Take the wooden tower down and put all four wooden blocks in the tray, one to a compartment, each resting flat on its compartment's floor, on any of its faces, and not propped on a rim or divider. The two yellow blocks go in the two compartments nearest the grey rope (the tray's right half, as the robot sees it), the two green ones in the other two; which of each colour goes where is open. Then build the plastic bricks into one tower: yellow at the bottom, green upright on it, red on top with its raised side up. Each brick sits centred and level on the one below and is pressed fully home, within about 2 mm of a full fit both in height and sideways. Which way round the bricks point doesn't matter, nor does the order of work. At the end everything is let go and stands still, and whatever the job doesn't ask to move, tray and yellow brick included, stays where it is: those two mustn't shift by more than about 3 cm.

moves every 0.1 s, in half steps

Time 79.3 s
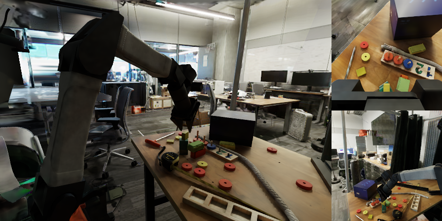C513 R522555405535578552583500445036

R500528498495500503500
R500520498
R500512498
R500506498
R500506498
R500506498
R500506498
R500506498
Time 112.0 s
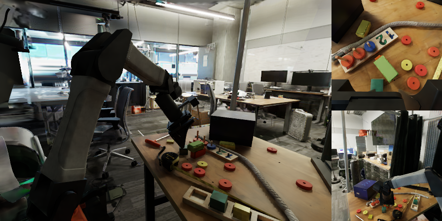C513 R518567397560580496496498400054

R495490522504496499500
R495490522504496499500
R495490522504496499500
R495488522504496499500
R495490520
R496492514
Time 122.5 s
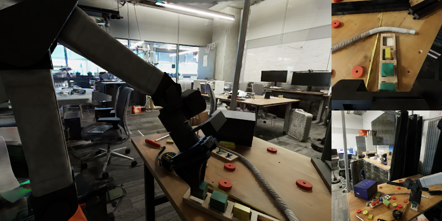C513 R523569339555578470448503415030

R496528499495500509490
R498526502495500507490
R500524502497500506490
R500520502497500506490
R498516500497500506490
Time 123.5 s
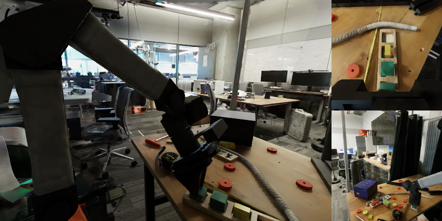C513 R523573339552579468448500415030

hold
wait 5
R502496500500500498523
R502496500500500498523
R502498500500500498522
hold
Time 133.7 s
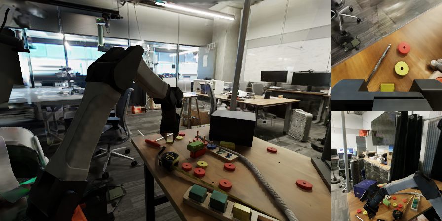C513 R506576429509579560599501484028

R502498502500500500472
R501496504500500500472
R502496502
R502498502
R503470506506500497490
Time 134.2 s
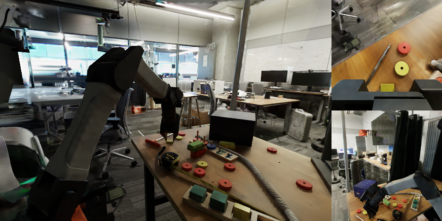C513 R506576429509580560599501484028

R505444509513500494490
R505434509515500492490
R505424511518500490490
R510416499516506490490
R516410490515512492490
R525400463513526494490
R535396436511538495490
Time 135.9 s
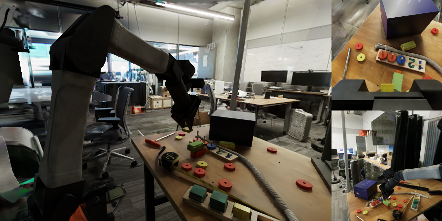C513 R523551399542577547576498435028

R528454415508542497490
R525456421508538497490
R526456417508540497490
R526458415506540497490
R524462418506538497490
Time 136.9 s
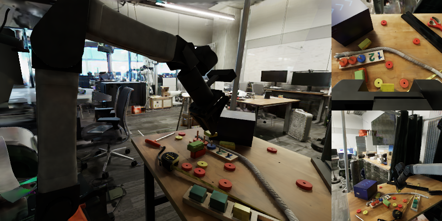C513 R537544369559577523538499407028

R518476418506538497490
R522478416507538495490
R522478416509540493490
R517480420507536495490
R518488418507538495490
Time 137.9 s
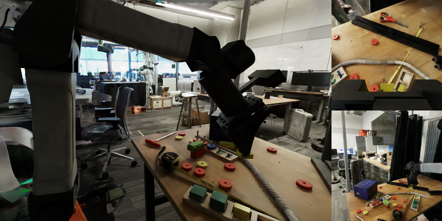C513 R549545339564576495491501400028

R518536430504538499490
R517552434504540499490
R515554439504538501490
R510562443504538503490
R511562449504538499490
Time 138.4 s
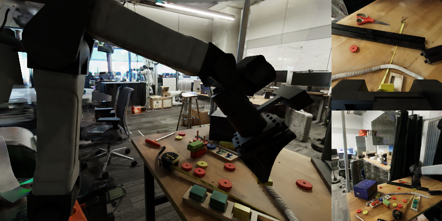C513 R555554327562576482469502405028

R506562454504538499490
R498546467502528500490
R495538475502524500490
R499532480502520498490
R497534479502518498490
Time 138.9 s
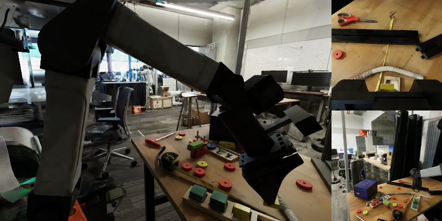C513 R556562323558577473456502410028

R493536481502518500490
R492530483502516500490
R494524485502514500490
R494518487502512498490
R494518487502510500490
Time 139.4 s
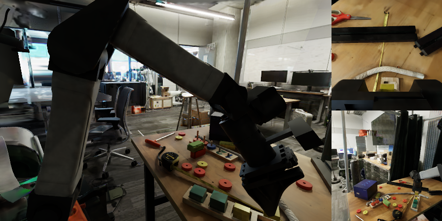C513 R556567321556577469450502413028

R491520489502508500490
R493524489502508502490
R491518491502506500490
R493512491
R493506491
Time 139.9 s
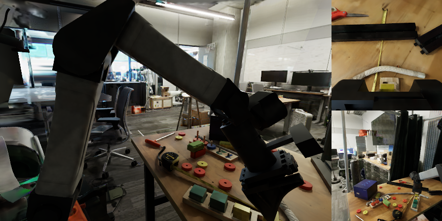C513 R556570321554578469449501414028

R493504491
R491504493
R491504493
R493500493
R499494496
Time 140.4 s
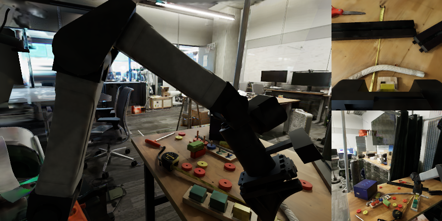C513 R555572319553579468448501415028

R502490498
R500490500
R500488500
R500488500
R502488500
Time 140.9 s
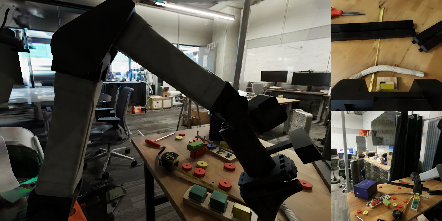C513 R555571319553578468447501415028

R502492500
hold
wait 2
R500504502
R500508502500498502490
R498514502499498504490
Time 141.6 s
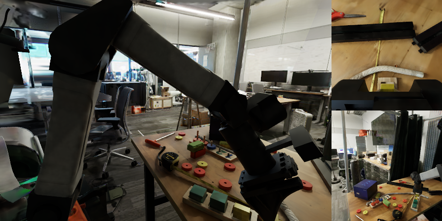C513 R556571319554578468447502415028

R496520501499498506490
R496522501499498508490
R496522501499498508490
R496522501499498508490
R498522502499498506490
R498522502499498506490
R496522501499498506490
R498520502499498506490
R498514502
R500508502
hold
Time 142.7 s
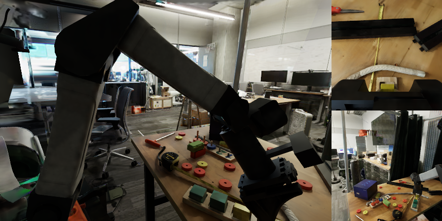C513 R555573319552579468447500415028

hold
hold
R500500502502500500525
R500500502502500500525
R500500502500500500523
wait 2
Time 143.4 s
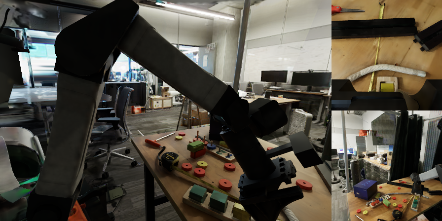C513 R555573320552579468448501415052

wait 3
R504474501501500492500
R506448499502502486500
R508438499502502484500
R508428499503502480500
R504432513502496482500
R498440526502490486500
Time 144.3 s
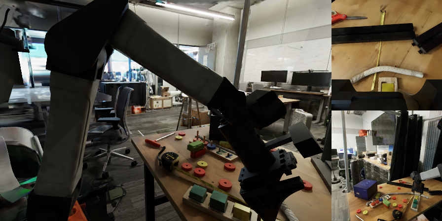C513 R556568320556577469448504415052

R485448548501476492500
R474448573501464494500
R477456565501468496500
R470460569503466496500
R468464572500464498500
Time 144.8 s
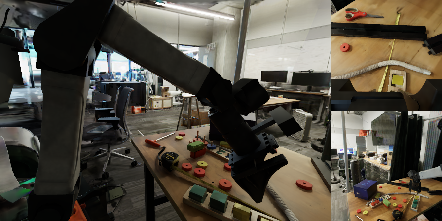C513 R553564330561577479463504407052

R468466568500466498500
R467464576500462498500
R463464578500460498500
R466466568502464498500
R465464574503462496500
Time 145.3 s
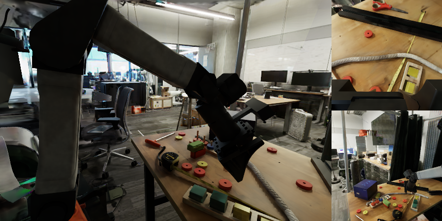C513 R547561344562578492484503401052

R463466576503460496500
R464466568501464496500
R461466573500460498500
R461466577500460498500
R470464571503464496500
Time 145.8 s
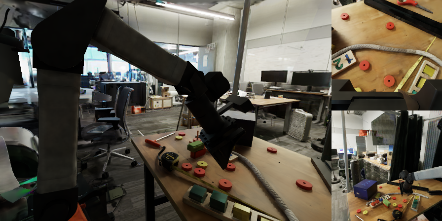C513 R540561357560580505507501400052

R473458577505462493500
R474454583505460493500
R479452576505464493500
R478454584505462493500
R476460585503460494500
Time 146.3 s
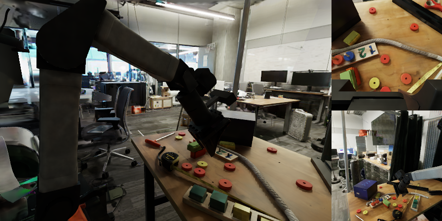C513 R535558370558580518529501404052

R477468576503464494500
R477476578503464496500
R478482574503466496500
R480480574503466496500
R483480560503472496500
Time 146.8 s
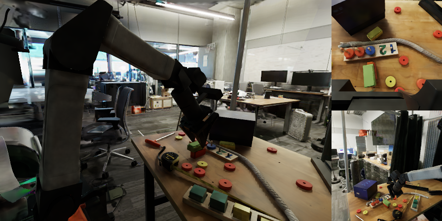C513 R530558382552580529548500412052

R489482551503476496500
R490484545503480496500
R490488543502482498500
R490486541503482496500
R493484537505484497500
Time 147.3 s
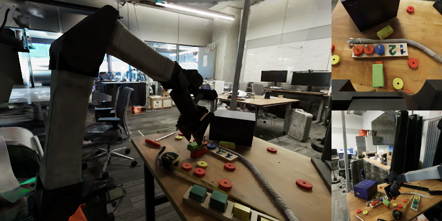C513 R528560387549581532556500417052

R493482535505486497500
R497486534505488497500
R497488534503488496500
R498488530503490496500
R500482526505492497500
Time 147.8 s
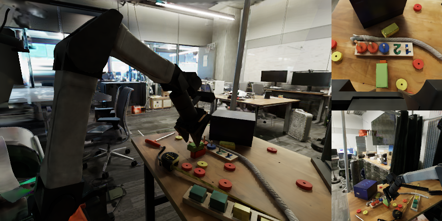C513 R526562389546582533560499420052

R503478525507494495500
R503476523507494495500
R503476523507496495500
R503476523505496495500
R501480518505496497500
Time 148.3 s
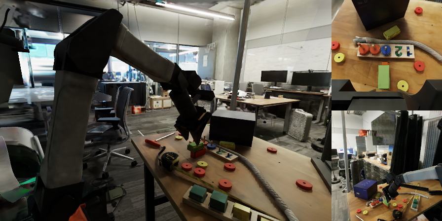C513 R526560391547581535561500421052

R500488512
R500496502
hold
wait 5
R514508516505500497500
R526512528509500491500
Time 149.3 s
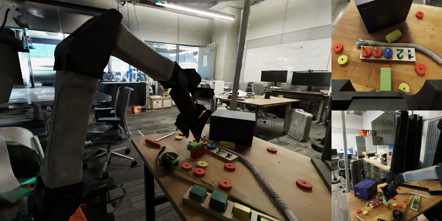C513 R528559394548579538562500421052

R528516532509500491500
R516524518
R507530509498500502500
R505532505
R503526505
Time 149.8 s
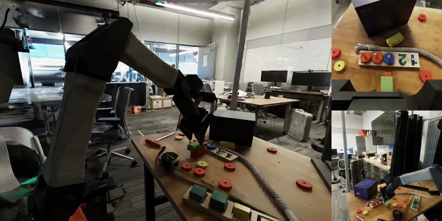C513 R531564397549578539562501421052

R503518505
R502516502498500502500
R498522500
R498526498495500503500
R498522498
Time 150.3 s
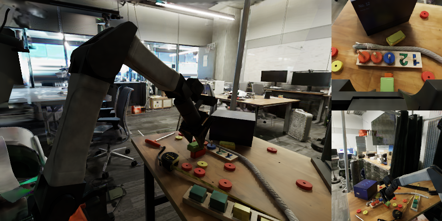C513 R532567398548579538562500421052

R498514498
R498510498
R498508498
R498508498
R498508498
R496508497
R496510497
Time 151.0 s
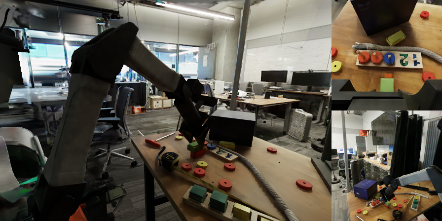C513 R532567398549578539562500421052

R495510495
R495510495
R495510495
R495508495
R496506497
hold
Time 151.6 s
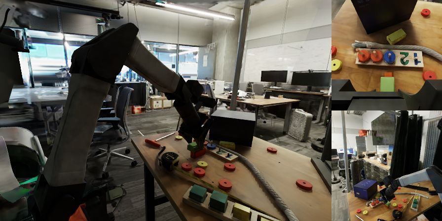C513 R531568398548579538562500422052

hold
hold
hold
R500500500500500502460
R500500500500500502460
R502500500500500500463
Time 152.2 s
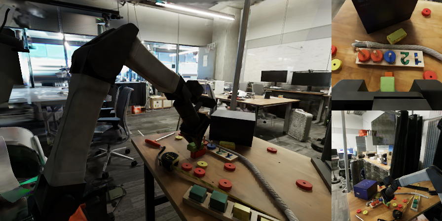C513 R531569398548579538562500422029

R502498498500500500472
R502498498500500500472
R502498498500500500472
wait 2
R504472501505500495490
R504448503509500491490
R504438503512500490490
R504428503512500488490
R498434512512504488490
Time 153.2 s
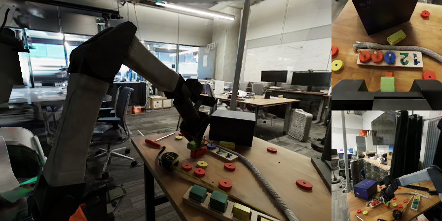C513 R531566398549578539562501422028

R491446521510510489490
R476464545509518493490
R465476564509528495490
R473476563509528495490
R479492564508534497490
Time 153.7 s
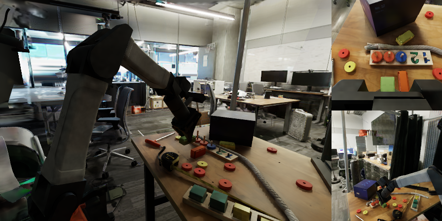C513 R523566406551578536557500418028

R480506560506540499490
R479510564506542497490
R477508563508538497490
R484502556511536495490
R493496548511532493490
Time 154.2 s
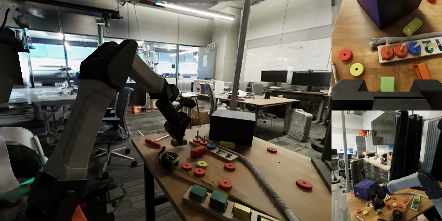C513 R516573416554580524542499409028

R498492540511528493490
R501490535509522493490
R502490529509518495490
R505490525509516495490
R503492525507512495490
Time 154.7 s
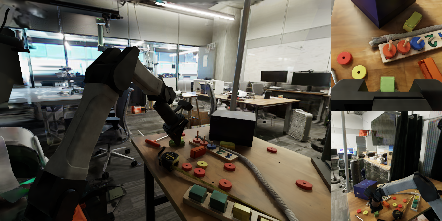C513 R514576420557580519533499406028

R503492525507512495490
R501492524506510497490
R501494520506508497490
R502498516505506497490
R502498514505504497490
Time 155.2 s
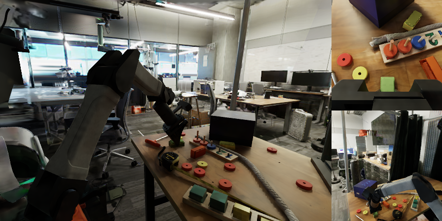C513 R514576421558580517530499405028

R500498512
R500498512
R500498512
R500498512
R500498512
R500498512
R501498510
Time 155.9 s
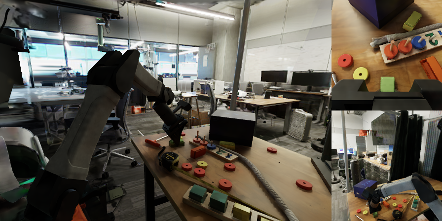C513 R514576422559579517529499404028

R501498508
R499498504
hold
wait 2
R500498502500500500540
R500498502500500500540
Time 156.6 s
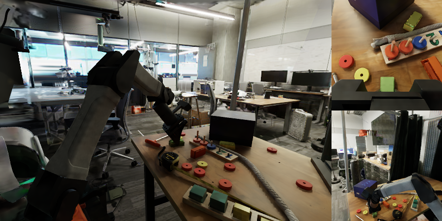C513 R514577423559579517529500404041

R500498500500500500540
R502492500500500500521
R502490500
R502492500
R500496498
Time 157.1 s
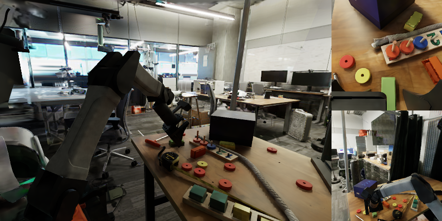C513 R514577423559579517529500404073

R502468498506500499500
R504440503513500496500
R504430503515500494500
R503418505517500492500
R506428501515494492500
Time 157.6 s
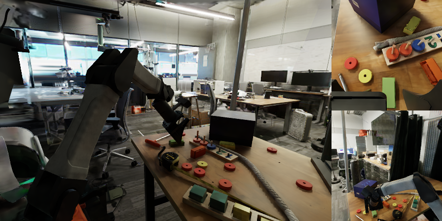C513 R514572424560577520529503404073

R508446497511490493500
R505466493505478493500
R500482484499466494500
R497488479495456491500
R501484478493450491500
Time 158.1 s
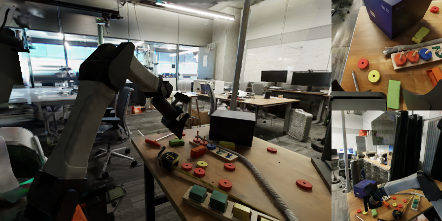C513 R514568427560573534544507410073

R503480476495448489500
R505480478496448487500
R501482478496446487500
R501484480498444488500
R499486480498444488500
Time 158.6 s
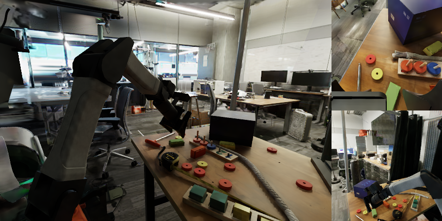C513 R515567427551569552569503428073

R499484480500444488500
R499484482502444488500
R498482484504442488500
R496482483504442486500
R494482483506442487500
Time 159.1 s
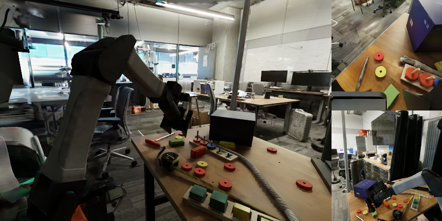C513 R516567426535565567588500453073

R492482485508442487500
R494480487510442487500
R494480487510442487500
R494480487512442488500
R492482487512442490500
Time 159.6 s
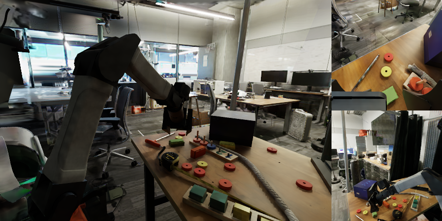C513 R515566426514560579599498484073

R491486489512442490500
R495486491514442490500
R500482500516442490500
R502492500515448492500
R502504500513454494500
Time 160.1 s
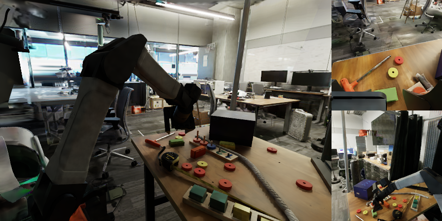C513 R514565425488556582599497516073

R502510498509466495500
R504510499509476495500
R508504499507486495500
R510500497505492495500
R513498496505496497500
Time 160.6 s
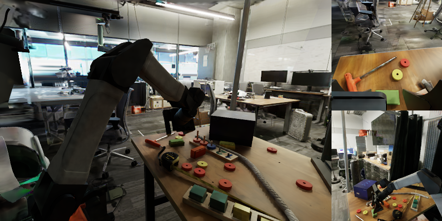C513 R512567425479554581596496528073

R513500494
R513500494
R513500494
R513502494
R506502497
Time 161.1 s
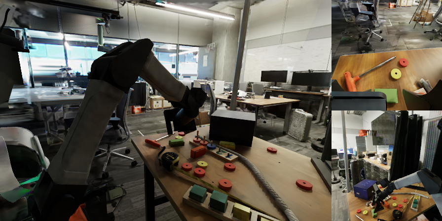C513 R514567424478553582596495528073

hold
hold
hold
R500514498498500502500
R498526498495500503500
R498526498495500503500
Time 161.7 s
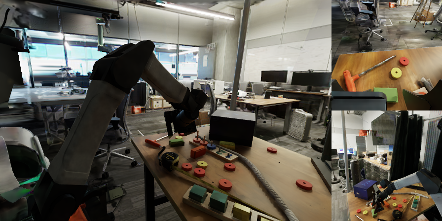C513 R514569424477554581596496529073

R498526498495500503500
R498522498495500503500
R498520498
R498520498495500503500
R498518498
